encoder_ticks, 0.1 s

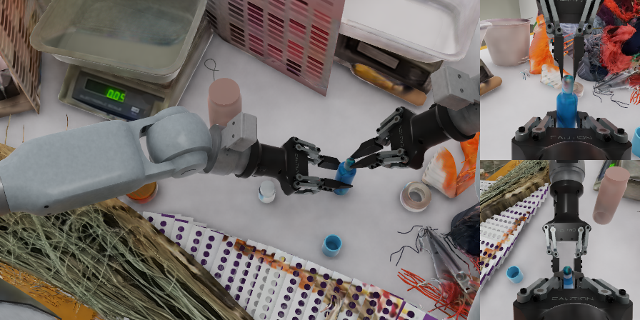R joints 16 65 -71 35 39 30 -84, 545 -151 109, -29 53 -80, 87 50 1, 14. L joints 35 -76 17 -71 -17 11 22, 543 -147 45, 46 -78 -42, -86 -51 0, 29. Camera 110 -203 952, 37 22 -90, 51 -86 0
2233,2782,1244,2441,2488,2387,1088,14,2449,1184,2242,1241,1854,2177,2299,29

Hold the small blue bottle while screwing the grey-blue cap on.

2236,2793,1216,2424,2504,2402,1092,0,2449,1184,2242,1241,1854,2177,2299,16
